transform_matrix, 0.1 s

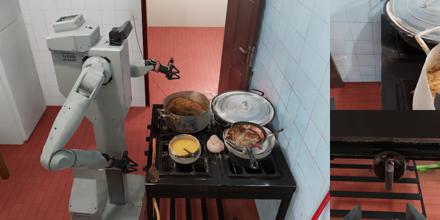R 186 -161 -83, 94 12 -32, 13 -99 0, 41. L 408 466 261, 93 7 -37, 8 -100 0, 89. Camera 507 -1541 1320, -8 82 -56, 100 10 0
right matrix: 0.314 0.126 0.941 0.186 0.038 -0.992 0.120 -0.161 0.949 -0.002 -0.316 -0.083; gripper: 0.041
left matrix: 0.372 0.078 0.925 0.408 0.026 -0.997 0.074 0.466 0.928 -0.003 -0.372 0.261; gripper: 0.089

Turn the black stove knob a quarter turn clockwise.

right matrix: 0.295 0.102 0.950 0.205 0.034 -0.995 0.096 -0.165 0.955 0.004 -0.297 -0.081; gripper: 0.042
left matrix: 0.372 0.079 0.925 0.408 0.027 -0.997 0.074 0.466 0.928 -0.003 -0.372 0.261
